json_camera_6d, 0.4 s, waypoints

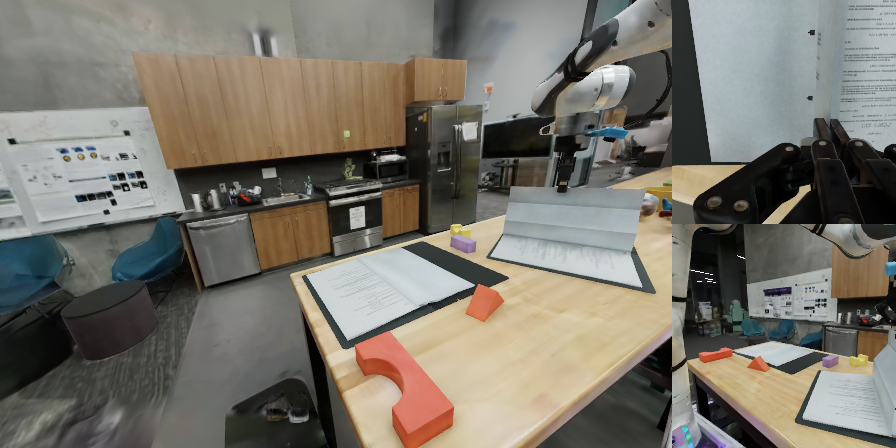R 722 -113 731, 10 95 30, -71 28 -65, 3. Camera 369, -10 -95 -30
{"arm": {"position": [0.722, -0.113, 0.731], "rotation": [0.702, 0.146, -0.697, -0.706, 0.276, -0.652], "gripper": 0.003}}

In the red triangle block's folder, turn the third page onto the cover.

{"arm": {"position": [0.773, -0.095, 0.759], "rotation": [0.709, 0.143, -0.691, -0.699, 0.279, -0.659], "gripper": 0.045}}
